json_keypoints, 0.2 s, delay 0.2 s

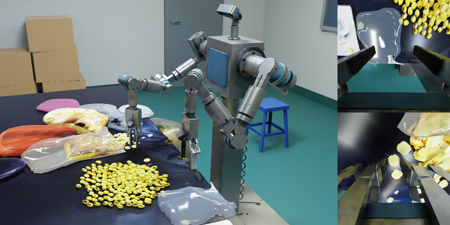R 505 -158 14, 1 1 -100, 71 -71 0, 31. L 417 403 160, 2 -1 -100, 3 -100 1, 93. Camera 940 1617 870, -32 -88 -34, -94 34 0
{"right": {"points": [504.1, -158.8, 134.4, 487.4, -140.3, 14.3, 523.1, -176.0, 14.5]}, "left": {"points": [414.7, 404.0, 280.0, 418.8, 346.1, 160.7, 415.9, 459.3, 159.3]}}

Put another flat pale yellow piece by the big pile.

{"right": {"points": [501.7, -159.6, 156.6, 486.6, -142.8, 36.5, 518.9, -175.1, 36.6]}, "left": {"points": [412.9, 407.3, 278.9, 416.9, 349.4, 159.5, 414.0, 462.5, 158.3]}}
